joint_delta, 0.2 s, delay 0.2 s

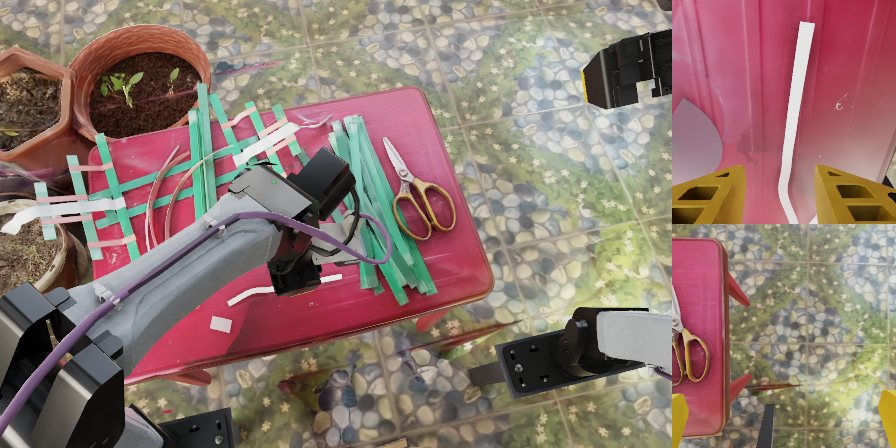R joints -12 76 98 -83 -5 -12, 274 -355 307, 48 -1 -88, 2 -100 3, 93. L joints -50 100 72 -60 -1 37, 204 69 71, 2 -1 -100, -100 -5 -2, 30. Camera 3 54 743, 36 -8 -93, -22 -98 0

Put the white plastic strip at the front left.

L495528494516505548499
